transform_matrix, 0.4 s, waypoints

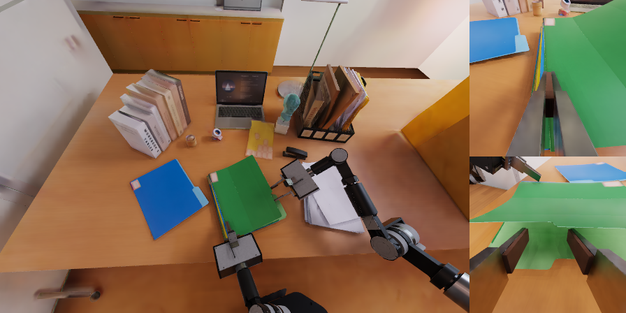R 674 -49 74, -10 83 -56, 99 11 0, 45. L 612 169 53, 87 3 -50, 3 -100 0, 0. Base. Camera 483 208 745, 52 -19 -83, -28 -96 4
right matrix: -0.063 0.993 -0.096 0.674 0.552 0.115 0.826 -0.049 0.831 -0.001 -0.556 0.074; gripper: 0.045
left matrix: 0.498 0.034 0.867 0.612 0.015 -0.999 0.031 0.169 0.867 -0.002 -0.498 0.053; gripper: 0.000
base: 0.000 0.000 0.000

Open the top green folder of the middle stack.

right matrix: -0.056 0.994 -0.093 0.673 0.523 0.108 0.846 -0.038 0.851 -0.001 -0.526 0.091; gripper: 0.044
left matrix: 0.497 0.035 0.867 0.612 0.016 -0.999 0.031 0.169 0.868 -0.001 -0.497 0.053
